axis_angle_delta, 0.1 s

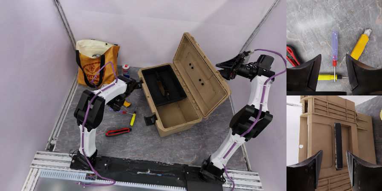R 483 -336 331, 58 79 -20, 9 -31 -95, 55. L 333 220 87, 8 56 -83, 99 -17 -2, 55. Camera -144 30 953, 55 3 -84, 9 -100 3

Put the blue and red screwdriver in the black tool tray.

right position: 0.0 0.0 0.0; gripper: 5.4
left position: 0.2 -0.2 -3.0; rotation: -0.59 -0.59 0.56 0.9; gripper: 5.4
